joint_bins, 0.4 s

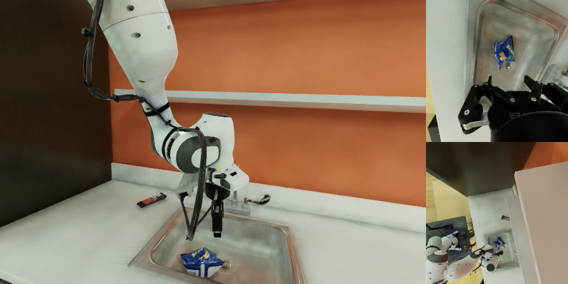R joints -13 20 -8 -132 16 162 38, 525 -210 204, 17 -2 -99, 95 26 16, 88. Camera 23 -325 549, 95 27 -16, 28 -96 5

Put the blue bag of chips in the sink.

128 128 128 128 128 128 128 255
